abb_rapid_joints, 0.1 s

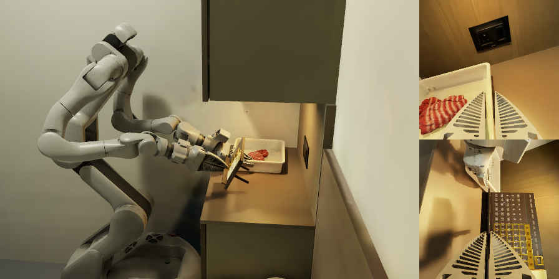R joints -96 -29 7 -142 -56 -1 28, 446 -159 115, 84 35 -41, 44 0 90, 5. L joints 70 -9 30 -118 27 43 17, 551 54 49, 91 6 -42, -7 -95 -29, 16. Camera 554 -1766 822, -10 93 -34, 99 10 0
T_ROB_R: MoveAbsJ [-96.2,-29.4,6.6,-142.3,-56.3,-0.8,27.8], vmax, fine, tool0;
T_ROB_R: g_MoveTo 4.6;
T_ROB_L: MoveAbsJ [70.2,-8.6,29.6,-118.0,26.8,43.1,16.9], vmax, fine, tool0;
T_ROB_L: g_MoveTo 16.5;

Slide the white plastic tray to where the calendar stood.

T_ROB_R: MoveAbsJ [-95.9,-29.3,6.2,-142.3,-57.0,-1.2,27.5], vmax, fine, tool0;
T_ROB_R: g_MoveTo 0.0;
T_ROB_L: MoveAbsJ [70.0,-8.6,29.4,-118.0,26.7,43.1,17.0], vmax, fine, tool0;
T_ROB_L: g_MoveTo 0.0;
